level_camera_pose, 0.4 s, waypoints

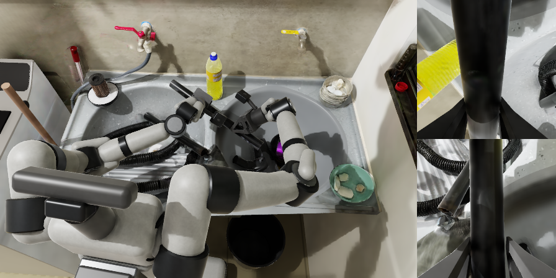R 82 887 627, -72 69 7, 48 43 76, 34. L -42 859 714, 13 76 64, -56 59 -58, 31. Base. Camera 963, -2 84 55, 100 2 0
R520722407428569507548543576034 L489715429513576564444559442031 B500500500

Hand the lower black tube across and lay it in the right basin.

R520722407428569507548543576015 L489715428513576564444559442019
